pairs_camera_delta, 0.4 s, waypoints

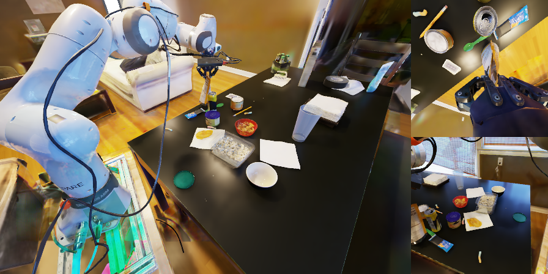R 12 -372 1018, 1 57 82, -100 6 -3, 21. Camera 575, -4 -75 -66

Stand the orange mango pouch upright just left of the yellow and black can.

position x=+3 y=+9 z=+15 rotation rx=+0.8 ry=+0.5 rz=-0.6 grip=-21
